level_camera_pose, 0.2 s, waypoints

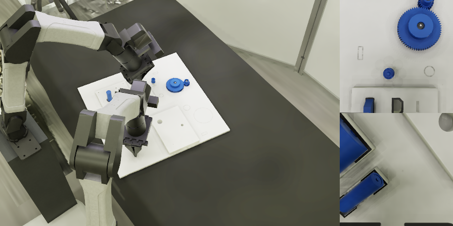R -101 1078 621, 3 99 12, 98 -1 -22, 0. L -111 1045 869, 38 90 19, 44 0 -90, 9. Camera 1098, 0 81 58, 100 0 0
R475770405503599512598499478000 L472761467538590519544500410009

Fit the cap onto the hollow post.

R475772405502600509598500478000 L475761468541589520544500410000
